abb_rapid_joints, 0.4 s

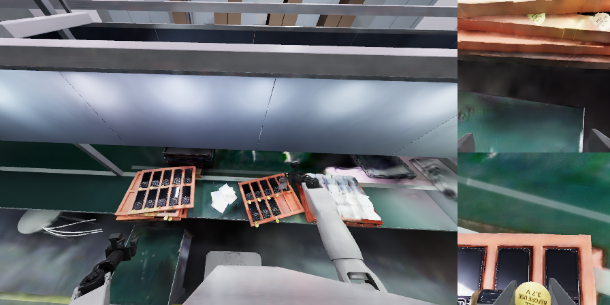R joints 1 -21 0 82 -6 -35 22, 607 -351 211, 68 19 -71, 26 -96 -1, 20. L joints -42 8 37 -97 8 17 29, 213 574 176, 70 10 -71, 12 -99 -3, 70. Torso joints -30. Base. Camera 162 60 1005, 62 0 -78, 2 -100 1
T_ROB_R: MoveAbsJ [0.6,-21.2,0.0,82.1,-6.1,-35.0,22.3], vmax, fine, tool0;
T_ROB_R: g_MoveTo 20.0;
T_ROB_L: MoveAbsJ [-41.5,8.4,36.9,-97.3,7.6,17.3,29.4], vmax, fine, tool0;
T_ROB_L: g_MoveTo 69.6;
Set_torso [-30.0];
Set_base [0.0,0.0,0.0];

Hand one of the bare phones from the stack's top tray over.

T_ROB_R: g_MoveTo 9.0;
Set_base [20.1,0.0,0.0];
